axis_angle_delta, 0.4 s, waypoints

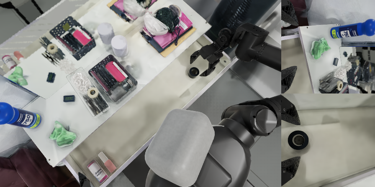R 255 -420 -71, 8 38 -92, 98 -17 1, 75. L 270 333 119, 78 -21 -58, -27 -96 -1, 92. Camera 164 62 880, 20 -18 -96, -68 -73 0

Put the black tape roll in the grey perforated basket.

right position: -0.2 0.0 -4.0; rotation: -0.02 0.97 0.25 0.3; gripper: 7.2
